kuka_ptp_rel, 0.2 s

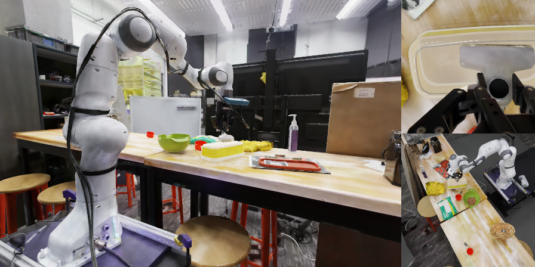R joints -9 6 -13 -107 1 112 -84, 541 -219 109, -3 -1 -100, -87 49 3, 33. Camera -387 -553 239, 89 44 -13, 44 -90 1

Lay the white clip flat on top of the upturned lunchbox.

PTP_REL {A1 0.14, A2 0.25, A3 -0.02, A4 -0.50, A5 -0.25, A6 0.76, A7 0.59}
GRIP(0.0)
